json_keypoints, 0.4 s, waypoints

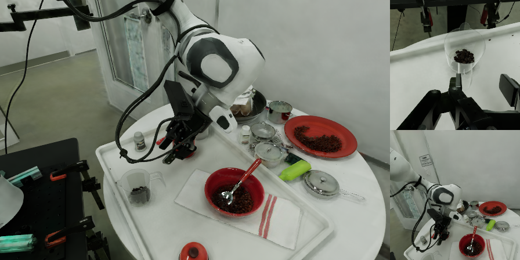R 425 -38 154, -62 12 -77, 15 99 4, 49. Camera 308 -486 587, 33 72 -61, 91 -42 0
{"arm": {"points": [500.1, -52.4, 246.7, 420.0, -71.6, 152.8, 430.1, -3.4, 155.6]}}

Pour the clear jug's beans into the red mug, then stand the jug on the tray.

{"arm": {"points": [512.4, -63.8, 226.1, 425.0, -83.9, 139.0, 436.5, -15.0, 139.6]}}
